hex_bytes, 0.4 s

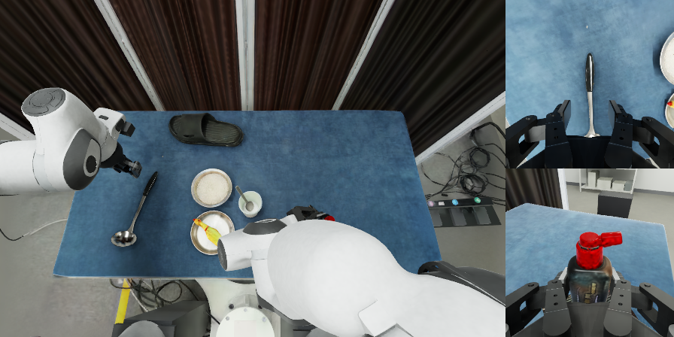R 202 793 142, 83 48 29, 34 -1 -94, 42. L -353 714 278, 0 100 0, 95 0 -31, 45. Camera 893, 0 93 37, 100 0 0

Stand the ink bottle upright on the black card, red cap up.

7288008637F380C80BFB2800800800800800800776
